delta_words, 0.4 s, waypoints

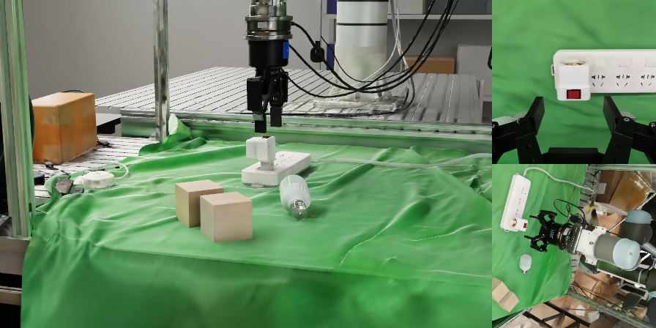R 42 233 1360, 1 100 0, 42 0 91, 70. Camera 346, 0 22 98, 100 0 0

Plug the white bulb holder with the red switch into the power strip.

R left 1 up 37 tipaway 0 close 1
